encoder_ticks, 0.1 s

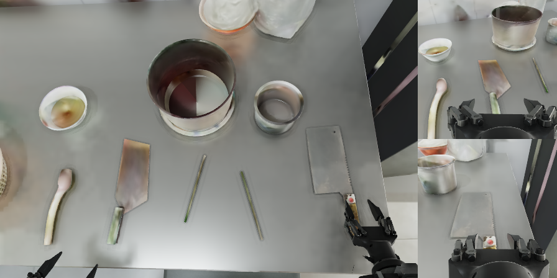R joints -5 11 -88 118 76 24 42, 428 -322 49, 83 3 -56, 4 -100 0, 56. L joints 117 -69 -72 -136 -24 34 33, 287 331 165, 76 -23 -60, -27 -96 2, 89. Camera 320 -7 878, 32 7 -94, 1 -100 -7
1996,2171,1042,3393,2909,2326,2523,56,3382,1259,1225,500,1777,2439,2420,89

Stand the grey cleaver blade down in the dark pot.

1989,2180,1038,3387,2904,2333,2528,56,3382,1259,1225,500,1777,2439,2420,89
